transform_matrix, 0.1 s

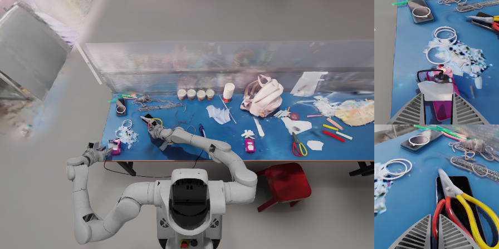R 550 292 31, 53 51 -68, 70 -71 0, 9. L 358 553 98, 61 -10 -79, -18 -98 -1, 42. Camera -125 -2 1328, 48 1 -88, 0 -100 -1
right matrix: 0.481 0.700 0.527 0.550 0.476 -0.714 0.514 0.292 0.736 0.004 -0.677 0.031; gripper: 0.009
left matrix: 0.776 -0.176 0.606 0.358 -0.145 -0.984 -0.101 0.553 0.614 -0.009 -0.789 0.098; gripper: 0.042

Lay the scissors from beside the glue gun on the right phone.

right matrix: 0.479 0.702 0.527 0.549 0.477 -0.712 0.515 0.293 0.737 0.004 -0.676 0.032; gripper: 0.000
left matrix: 0.776 -0.176 0.606 0.358 -0.144 -0.984 -0.101 0.553 0.614 -0.010 -0.789 0.098; gripper: 0.044
